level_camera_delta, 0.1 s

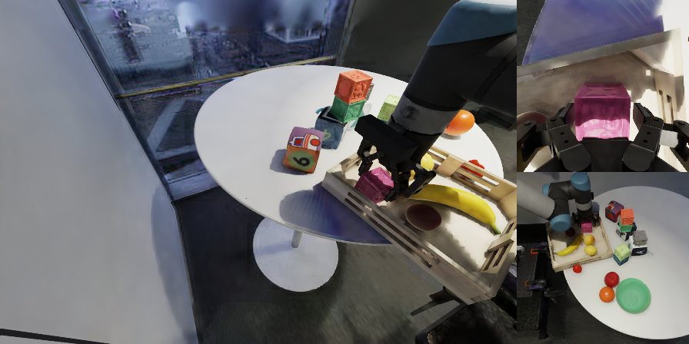R 252 339 284, 0 100 1, -39 0 92, 68. Camera 378, 0 73 68, 100 1 0

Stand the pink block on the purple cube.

R501501499500500500459
